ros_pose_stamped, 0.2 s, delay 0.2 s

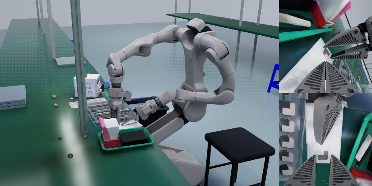R 547 74 25, 7 2 -100, -18 98 1, 44. L 494 54 14, 86 -13 -49, 39 -46 80, 0. Camera 958 1625 811, -32 -88 -34, -94 34 0
right_pose: {position: {x: 0.5471, y: 0.0741, z: 0.0245}, orientation: {x: -0.089, y: 0.995, z: 0.009, w: 0.036}}
right_gripper: {position: 0.0439}
left_pose: {position: {x: 0.4940, y: 0.0541, z: 0.0142}, orientation: {x: 0.755, y: 0.420, z: 0.399, w: 0.307}}
left_gripper: {position: 0.0000}

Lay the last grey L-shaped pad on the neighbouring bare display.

right_pose: {position: {x: 0.5491, y: 0.0725, z: 0.0162}, orientation: {x: -0.088, y: 0.996, z: 0.005, w: 0.034}}
right_gripper: {position: 0.0444}
left_pose: {position: {x: 0.4932, y: 0.0560, z: 0.0112}, orientation: {x: 0.755, y: 0.423, z: 0.397, w: 0.306}}
